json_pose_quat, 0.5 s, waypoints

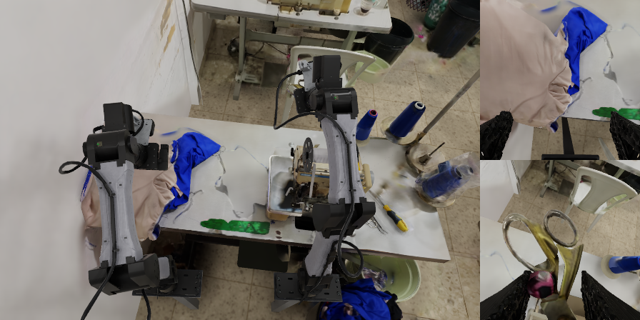R 469 -186 366, 72 -1 -69, 17 -97 19, 48. L 271 263 309, 44 -1 -90, 0 -100 1, 94. Camera -138 17 988, 52 -1 -85, 2 -100 3
{"right": {"position": [0.469, -0.186, 0.366], "rotation": [0.055, 0.913, 0.117, 0.387], "gripper": 0.048}, "left": {"position": [0.271, 0.263, 0.309], "rotation": [0.003, 0.974, 0.003, 0.228], "gripper": 0.094}}

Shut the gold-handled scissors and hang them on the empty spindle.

{"right": {"position": [0.462, -0.278, 0.374], "rotation": [0.094, 0.914, 0.005, 0.395], "gripper": 0.041}}
